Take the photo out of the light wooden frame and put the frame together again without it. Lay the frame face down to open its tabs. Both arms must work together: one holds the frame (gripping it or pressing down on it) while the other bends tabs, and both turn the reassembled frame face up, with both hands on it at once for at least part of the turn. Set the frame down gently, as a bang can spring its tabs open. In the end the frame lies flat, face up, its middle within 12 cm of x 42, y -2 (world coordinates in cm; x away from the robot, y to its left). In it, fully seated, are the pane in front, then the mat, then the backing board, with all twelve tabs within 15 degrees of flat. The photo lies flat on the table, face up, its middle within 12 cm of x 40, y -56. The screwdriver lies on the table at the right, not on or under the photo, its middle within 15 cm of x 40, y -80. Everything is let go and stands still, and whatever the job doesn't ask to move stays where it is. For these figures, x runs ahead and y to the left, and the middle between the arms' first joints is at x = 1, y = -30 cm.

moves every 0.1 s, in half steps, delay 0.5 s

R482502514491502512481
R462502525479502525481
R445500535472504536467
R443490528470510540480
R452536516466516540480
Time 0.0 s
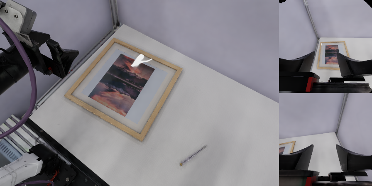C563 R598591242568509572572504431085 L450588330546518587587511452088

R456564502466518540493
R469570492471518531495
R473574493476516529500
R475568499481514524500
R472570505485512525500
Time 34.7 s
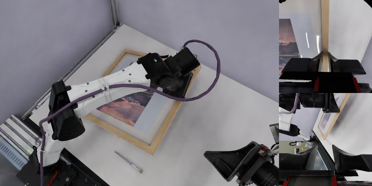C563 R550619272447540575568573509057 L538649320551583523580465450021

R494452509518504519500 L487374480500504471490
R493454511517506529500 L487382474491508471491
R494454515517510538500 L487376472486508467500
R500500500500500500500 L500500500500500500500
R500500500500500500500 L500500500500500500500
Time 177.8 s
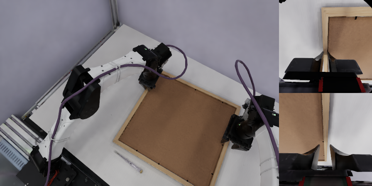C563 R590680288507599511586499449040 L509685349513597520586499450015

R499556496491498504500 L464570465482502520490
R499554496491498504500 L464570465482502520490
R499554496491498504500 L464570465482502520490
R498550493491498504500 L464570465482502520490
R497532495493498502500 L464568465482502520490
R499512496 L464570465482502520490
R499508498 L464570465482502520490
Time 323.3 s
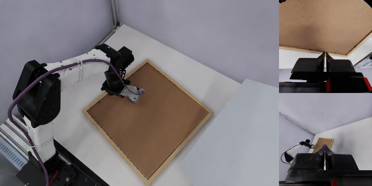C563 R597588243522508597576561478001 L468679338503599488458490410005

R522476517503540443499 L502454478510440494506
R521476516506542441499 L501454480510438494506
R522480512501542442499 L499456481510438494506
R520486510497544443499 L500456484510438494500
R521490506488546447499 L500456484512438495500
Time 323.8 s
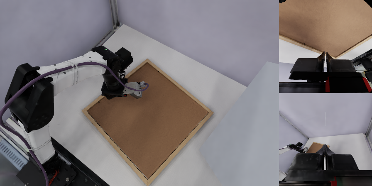C563 R593581250533496594589536471001 L467676332506599491496491401007

R520496503480548451499 L500458484512440495500
R518506501475550456499 L501458482511440497505
R519512499470550457499 L500458484512440495505
R521518499468552458499 L500458484512438495505
R521522499466552458499 L497458482509438496500
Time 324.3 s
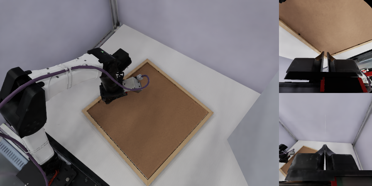C563 R590578256540487591591510461001 L466674327506600494528492404013

R519520497466552458499 L498446483512438495509
R516516494466552458499 L499436479512438495508
R514514494468552458499 L495426474512440495513
R512516493468550458499 L494422469510440494508
R510516492467550460499 L491428471509438496511
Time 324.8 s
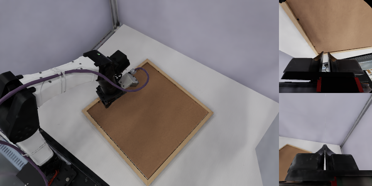C563 R586580262553490584582478447001 L465671322505600499562496422020

R508520492467548460499 L491436471509438496506
R506528493467548460499 L493454473511438497505
R502536494465546461499 L492466475511438497500
R499556496461546469499 L488482474511438497500
R495570496459544476499 L489492472511438497500
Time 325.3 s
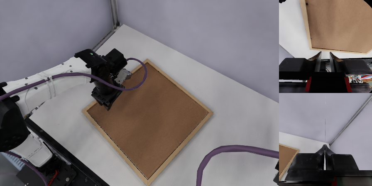C563 R583582266564491576564452440001 L465664317505600503583497445035

R493586496457542484499 L490494476511440497500
R491598494455540490499 L497492482514444495500
R495586488462534494499 L502488494514454494500
R493588488462532494499 L501490496516454494500
R491592489462532494499 L500492494516454494500
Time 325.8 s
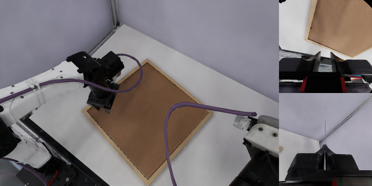C563 R581588271576490565540429442001 L464662311502600506597500477039

R488584491466528495499 L499490496516460494500
R485594494462528494499 L498490493514458494500
R484594489460530493499 L499490496516456494500
R487580486464528494499 L499492496514460494500
R484584489460528493499 L498492493514458494500
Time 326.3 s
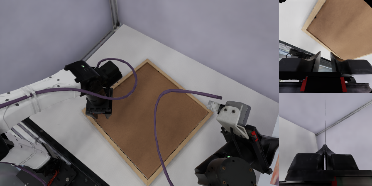C563 R579604276585500553528415455001 L463665305498600508600502508039

R484580489462530494499 L497492495514456494500
R484564489468530495499 L497492497514460495500
R487572488472526496499 L497498495514458495500
R488578484476524496499 L496508493514456495500
R491572481481522495499 L496510493514460495500
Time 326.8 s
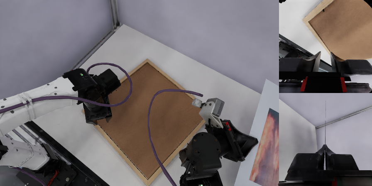C563 R576620279590507544522407471001 L463667302496599509596501529039

R490576483483520495499 L496524491516458496500
R490572483487518494499 L500532494516460496500
R492562483489516493499 L500538494516460496500
R493540479492514492499 L503522503514470494500
R493528481492514490499 L507502512515480492500
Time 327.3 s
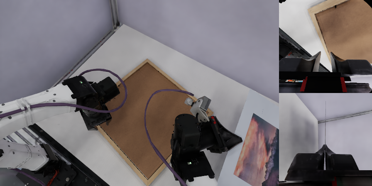C563 R575635284593515534522404483001 L462671298492599510586502551039

R495518482494512490499 L509488519514488494500
R494516486494512490499 L506484516512494495500
R495518480493512488499 L502482515511498497500
R495514480493510488499 L501484513509500496500
R495508480493510488499 L501484511509500498500
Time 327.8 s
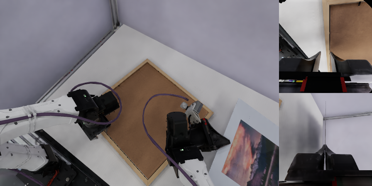C563 R574650286593520529525404487001 L462680295489599511574501567039

R495502480493508488499 L502488507507500498500
R497502482493508488499 L501494504
R497504482491508487499 L501496502
R497500482492508485499
R497494482492506485499
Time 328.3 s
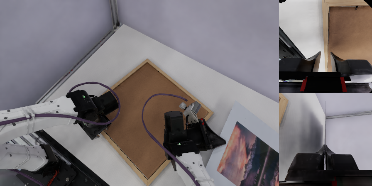C563 R574655286594522527526404487001 L462678296491598515573497568039

R498488479492506485499
R498484479494506486499
R498484479494506486499
R498484479494506486499
R497484481494506486499
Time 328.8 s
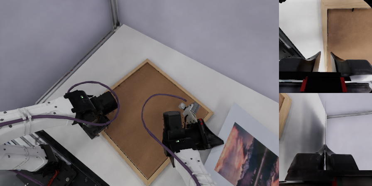C563 R573658287594523526527404488001 L462678297491598516573496568039

R498484483495506486499
R502486486497504489499
R503490490500504494499
R504496495
R501500496
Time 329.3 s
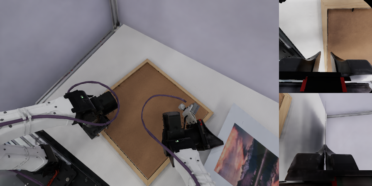C563 R573658286595521525524404490001 L462678297491598516573496568039

hold
hold
hold
hold
R500524500
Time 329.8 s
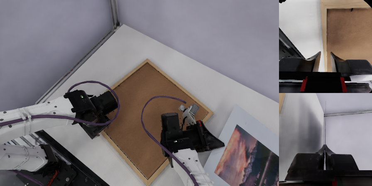C563 R573656284596517523520403490001 L462678297491598516573495568039

R500546500499500504499
R502560501
R500570500
R500560500499498504499
R501548502500498506499
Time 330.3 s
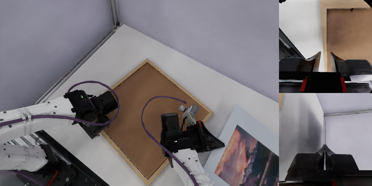C563 R573656284596517523520403490001 L462678297491598516573495568039

R503534503497498512514
R503526505491496518508
R503526505485494525511
R502524507479494530500
R504526509481494532508
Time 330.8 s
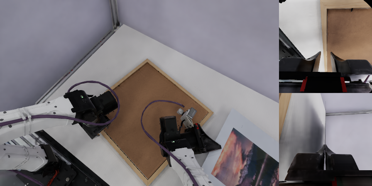C563 R573664284596518522520402492001 L462678297491598516573495568039

R508530508480494534505
R509538505478494533509
R507540504478494535506
R504546507478492544508
R502556509478492552500
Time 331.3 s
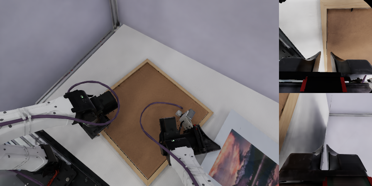C563 R573667284593528522529404501015 L462678297491598516573495568039

R496566505478494558500
R489570503479494563500
R471564498480494557500
R458558495484494552500
R444544491488494542500
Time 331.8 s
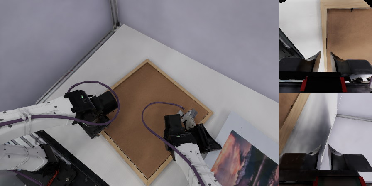C563 R574672284587545520544411510026 L462678297491598516573495568039

R439534489492498535500
R432516490495498528500
R427498493498498524500
R427456493498498524500
R432418490498500524500
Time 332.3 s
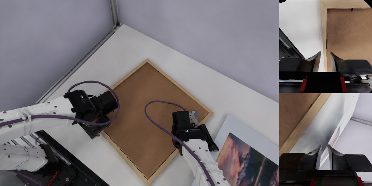C563 R572681283572568514566427519027 L462678297491598516573495568039

R452422493499502520500
R469440492502502517500
R482464489502502515500
R487482488501502513500
R487484494503500513500
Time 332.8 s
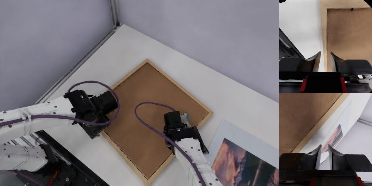C563 R562679282566574513571433522027 L462678297491598516573495568039

R488484499505500514500
R489484501505500512500
R493486502504500507500
R497494503
hold
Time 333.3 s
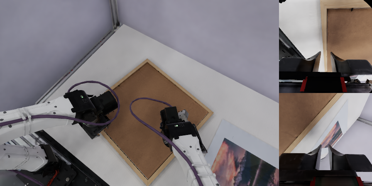C563 R560674280564576511573436522027 L462678297491598516573495568039

R501502504
R501502504
R501502502
R502504501
R502504501
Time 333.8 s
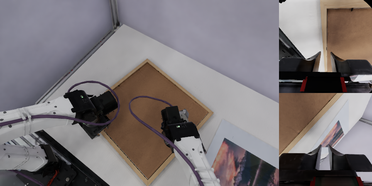C563 R558671280560579512576439521027 L462678297491598516573495568039

R502504501
R502504501
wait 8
R509500498495492511500 L490506508
R518496495492482523500 L479510517
R522492494489474532500 L469514523502500501500
R525486490489468541500 L462522527
R520480489490464545500 L467524514
R513480489491460547500 L478520504499504504500
R509496488491456549500 L488520499498504506500
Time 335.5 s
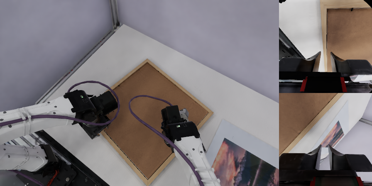C563 R559672281558580512577441523027 L462678297492598516573495568039

R508512486489456549500 L491522495496502505500
R509528484489454549500 L489530495495502509500
R507536483489454549500 L489538495493502511500
R497530487494464538500 L487536494492502512500
R494530490494466536500 L487534494493502511500
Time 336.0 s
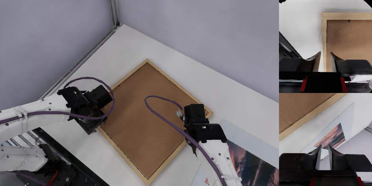C563 R566670280537592512584461537027 L459679301492598517572493569039

R491536489495468534500 L487530494495502509500
R493540488492468535500 L489528495495502509500
R493540488492474529500 L487528494495502509500
R489534487494480523500 L486530492495502509500
R480520490495484517500 L486530492495502509500
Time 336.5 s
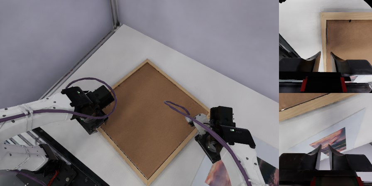C563 R572675278514598511583482553027 L459681301490598516572496569039

R477512492498486516500 L486532492495502511500
R477510492498490514500 L484534491492502512500
R479510492497490512500 L484534491492500512500
R482510491497492510500 L485530494495500511500
R487510488496496507500 L487526494495502509480
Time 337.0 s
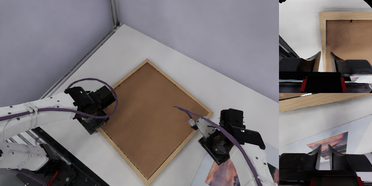C563 R573679277504599509580491560027 L459682302490598515572497569039

R491508489496498505500 L487522494498502508480
R495504495 L485522494496500507485
L486520492498500508500
L487520494498500508500
L487520494498500508500
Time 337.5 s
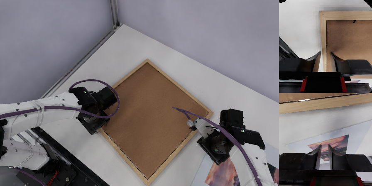C563 R571680277499600509577495563027 L459685302487598513572500569028

L486520496498500508500
L486520496498500508479
L487520494498500508479
L490520497498500506486
L488520497498500506486
L488520497498500506486
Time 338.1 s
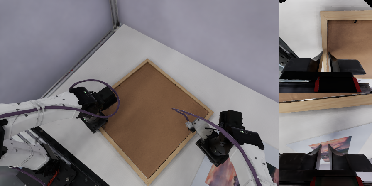C563 R570680276498600508577497564027 L459685301487598512572501569018

L486518492498500506490
L482518489498502506490
L480518488498500506490
L480518488498500506490
L480518488496500507490
L480518488496502507490
L480518488496502507490
L480518488496502507490
L480518488496502507490
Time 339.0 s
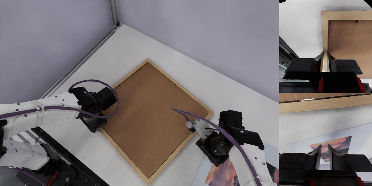C563 R570680276498600508577497564027 L459685301487598513572500569015

L480518488496502507490
L480518488496502507490
R500512506 L491508494497500503490
R496524514 L500498500498500499490
R498524514 L500492500496500501490
R501518513 L500484500
R501516513 L502476501491500502490
R500518515502502499500 L503468503489500501490
R501524513 L503462503487500503490
R499530510500502500500 L504460501487500503490
R499526510 L504460499487500503490
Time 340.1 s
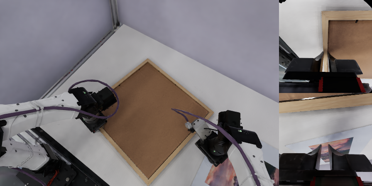C563 R570683276497600506577499564027 L459685301487598513572500569015

R499520510 L503460497487498503490
R499514510502500501500 L501468496489498501490
R499514510 L501470496489498501490
R500516508 L501470496491498502490
R499512510 L501472496491498502490
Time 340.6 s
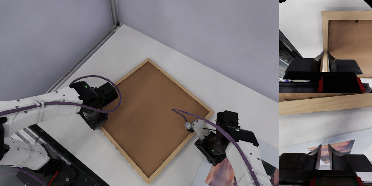C563 R570686276497600505577499563027 L459679303484598509572506569015

R498514508499502502500 L500478494492498500490
R495518503495502503500 L500482494494498498490
R494520500493502504500 L500484494494498498490
R494520500493502504500 L500484494494498498490
R494520500495500505500 L500484494494498498490
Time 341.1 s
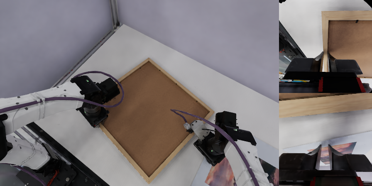C563 R570688276497600504577499563027 L459676303482598507572509568015

R494520500 L500486494494498498490
R494518500 L499490496
R494518500 L499494496
R494518500 L499498498
R494518500
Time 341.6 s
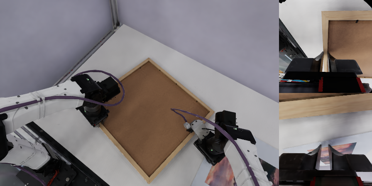C563 R570688276497600503578500563027 L460675303482598505572510569015

R494518500
R494518500
R494518500
R496518501 L497498503499502502490
R496516501 L494498509
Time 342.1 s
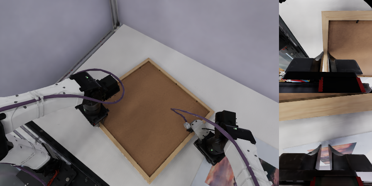C563 R570688276497600503578501563027 L460674303482598504572510569015

R495516503 L488496520499506502490
R495516503 L484498529499510502490
R495516503 L480500542499514502490
R496516501 L481504553501518502490
R496516501 L481506563501522502490
R495516503 L479506569504524501490
R491516504 L479506577504526501490
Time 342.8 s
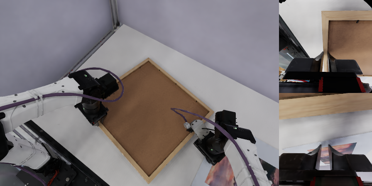C563 R570688276497600502578501563027 L458673305483599503573511568015

R488516507 L477506583506528502490
R482516512 L482508588506530502490
R477516516 L483508591508530502490
R471516521 L485508591508530502490
R463516527 L485508591510530501490
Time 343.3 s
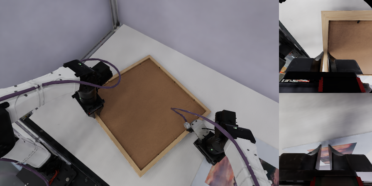C563 R570688276497600502578501563027 L453673315484599501578512562015

R458516532503500505500 L485508593510530501490
R453516537504500507500 L487510594510530501490
R451516536506500508500 L491512593510530501490
R456516533506500510500 L494514583510528501490
R459516528506498510500 L497512565510522501490
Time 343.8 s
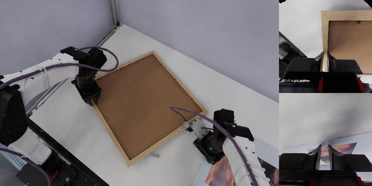C563 R570688277499600499578501563027 L450673327485599502584511553015

R463516527505498512500 L497512555511520499490
R465516523505498512500 L499512549511518499490
R466516524505498512500 L499512549511516499490
R466516524506498510500 L501512548510516501490
R466516524506498510500 L504510538510514501490
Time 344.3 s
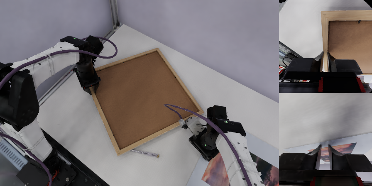C563 R567688280501600499578500562027 L448675340488599504590509543015

R467516522506498510500 L503512536510512501490
R469516523505498512500 L503512536510512501490
R469516521505498512500 L502514538511514499490
R469516521505498512500 L503512536510512501490
R469516521505498512500 L501510534510512501490
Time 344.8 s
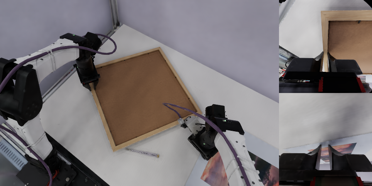C563 R566688280501600499578500562027 L447676344489599505592508539015

R469516521507498512500 L502508532510510501490
R469516521507498512500 L502508530510510501490
R469516521507498512500 L503506528510510501490
R469516521507498512500 L503506526510510503490
R469516521507498512500 L503506526510508503490
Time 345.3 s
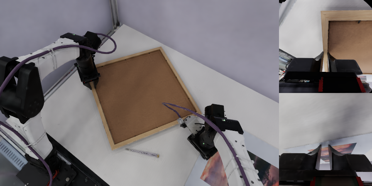C563 R566688280501600498578500562027 L447678346491599505592507538015

R469516521507498512500 L503506526510508503490
R469516521505498512500 L502504523510508503490
R469516521505498512500 L501502519508506502490
R469516521507498512500 L499500512505504504490
R469516521508498510500 L498498508503504503490
R469516521508498510500 L497498503
